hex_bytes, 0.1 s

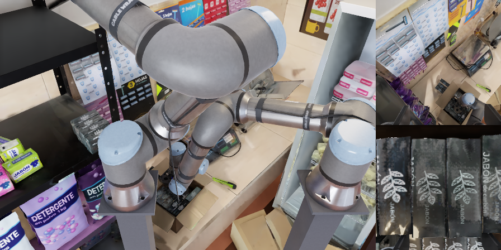R -68 1310 996, -6 99 -8, -78 0 62, 88. L -241 341 958, 1 88 48, 100 -2 2, 87. Camera 1423, 0 64 76, 100 0 0

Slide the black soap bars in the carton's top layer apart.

80E7FB805800800800000800800800800800800014
